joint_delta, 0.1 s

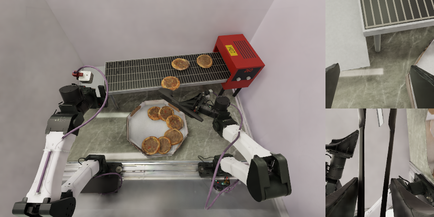R joints 9 63 29 21 -47 84, 266 -107 239, 52 84 -16, -14 -10 -98, 38. L joints -2 49 57 -34 1 0, 286 296 288, 90 -3 -43, -3 -100 0, 81. Camera -121 -3 856, 51 -1 -86, -1 -100 1

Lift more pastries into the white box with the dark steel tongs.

R485491492505510503501 L500500500500500500499
